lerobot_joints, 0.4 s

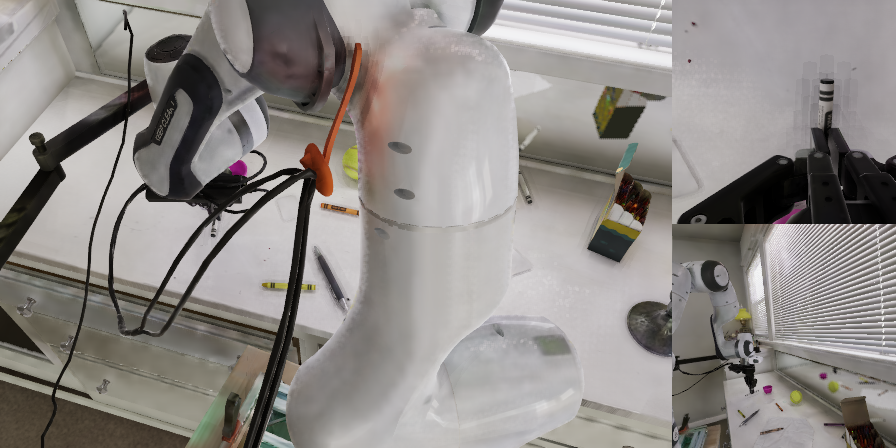R joints 36 23 19 -130 -20 153 49, 296 447 37, 3 1 -100, -39 92 0, 8. Camera -219 -1 846, 56 24 -79, 40 -92 0
{"j1.pos": 36.3, "j2.pos": 23.2, "j3.pos": 18.6, "j4.pos": -130.5, "j5.pos": -19.8, "j6.pos": 152.6, "j7.pos": 48.8, "grip.pos": 9}

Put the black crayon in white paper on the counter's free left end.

{"j1.pos": 34.6, "j2.pos": 20.3, "j3.pos": 20.5, "j4.pos": -131.6, "j5.pos": -17.1, "j6.pos": 149.6, "j7.pos": 46.3, "grip.pos": 0}
